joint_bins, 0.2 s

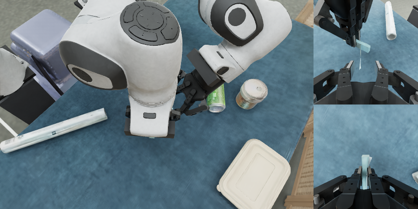R joints 9 19 12 -123 -6 141 31, 534 -53 106, 0 0 -100, -79 -62 0, 9. L joints -11 33 5 -109 -55 110 94, 534 22 94, -29 -71 -64, -94 35 3, 40. Camera 670 -192 599, -30 34 -89, 75 67 0

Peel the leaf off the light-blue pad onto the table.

128 128 128 128 128 128 128 0 128 129 128 129 128 126 128 119
